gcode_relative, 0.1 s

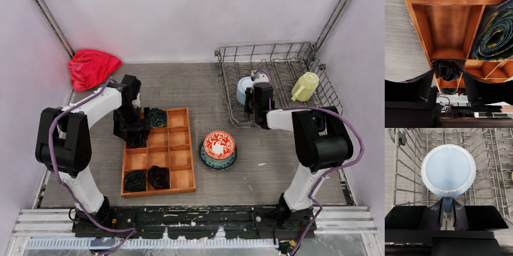R 461 -244 55, 83 0 -56, 1 -100 0, 16. L 305 223 62, 6 0 -100, 9 -100 1, 77. Camera -114 -8 855, 50 1 -87, -1 -100 -2

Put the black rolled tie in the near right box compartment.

T1 G91 G1 X-0.3 Y-0.1 Z-0.4 A0.0 B0.0 C0.0 S43.9
T2 G91 G1 X0.0 Y0.0 Z0.0 A0.0 B-0.1 C0.2 S67.5
